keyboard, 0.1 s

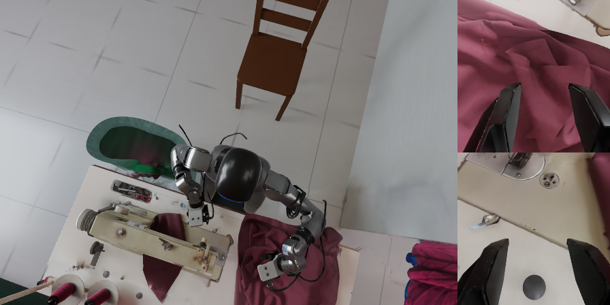R -114 1158 -24, 12 70 -70, -99 3 -14, 47. L 131 1088 -170, -50 86 -15, -30 -1 95, 40. Camera 1201, 0 97 23, 100 0 0

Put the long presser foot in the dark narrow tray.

R> d12 f1 s5 q4
